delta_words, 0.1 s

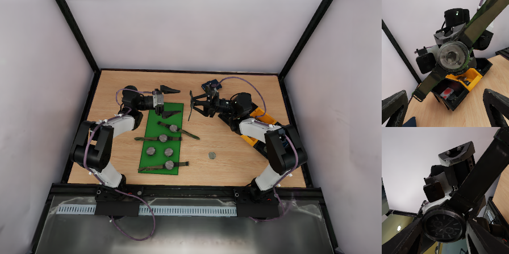R 35 673 500, -99 -13 3, -12 99 9, 44. L -31 692 517, 100 -5 4, 5 41 -91, 80. Camera 972, 3 87 50, 100 -3 0

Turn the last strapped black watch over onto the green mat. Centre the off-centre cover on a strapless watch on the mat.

R right 0 tipaway 0 close 10 L right 17 up 21 near 13 tipaway 11 cw 5 tipright 1 close 1
